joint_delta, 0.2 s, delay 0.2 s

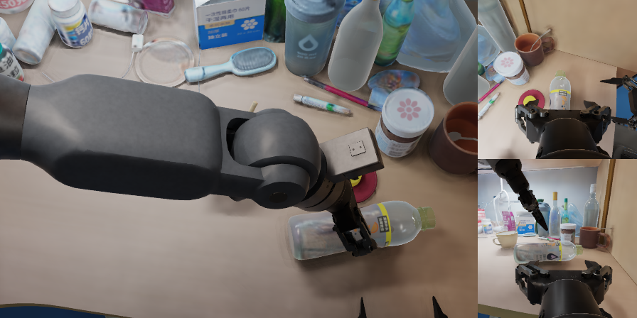R joints -113 67 24 120 10 15 8, 325 -197 63, 96 17 -21, 17 -98 0, 103. L joints -36 -67 80 -104 -102 40 -13, 427 -133 120, 17 -47 -86, -94 -33 0, 103. Camera 122 4 941, 40 7 -91, 16 -99 0

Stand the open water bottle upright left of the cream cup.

R500500500500500500500501 L419382580590412507541501
